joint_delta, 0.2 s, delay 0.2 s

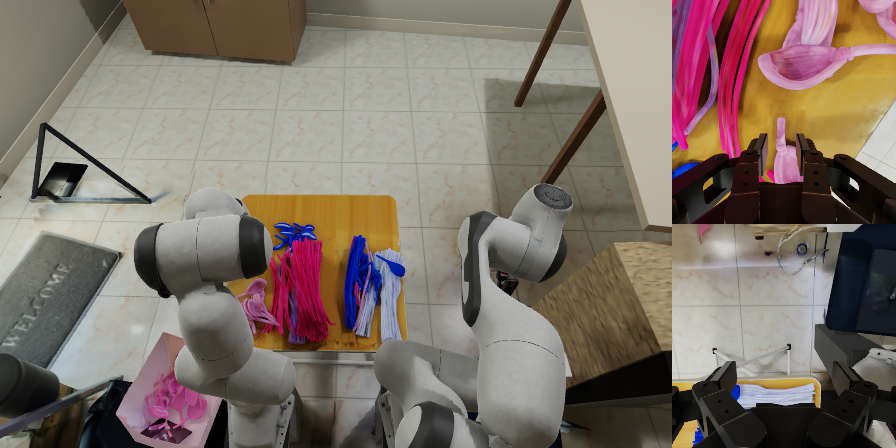R joints -14 -47 -19 -156 -14 108 23, 249 -390 307, -1 2 -100, -100 2 1, 85. L joints -10 8 17 -155 -9 163 125, 401 278 48, 1 0 -100, -45 89 0, 27. Camera -198 -19 1247, 53 2 -85, 2 -100 -1

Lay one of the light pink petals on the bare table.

L511542478510463525528496
